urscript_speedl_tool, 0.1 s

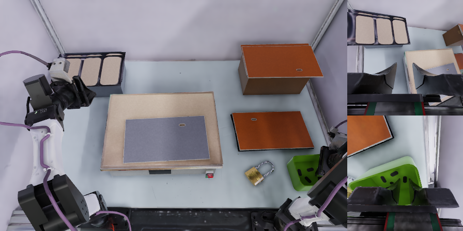R 523 913 327, 9 94 32, 96 0 -28, 24. L -310 699 538, 25 42 87, 95 -27 -15, 46. Camera 937, -1 84 54, 100 2 0

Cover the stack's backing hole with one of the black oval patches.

speedl(in_tool([0.004, 0.000, -0.004, 0.00, 0.00, 0.00]), a=5) # right
rq_move(185) # right
speedl(in_tool([-0.009, -0.025, 0.032, 0.26, 0.09, 0.06]), a=5) # left
rq_move(132) # left
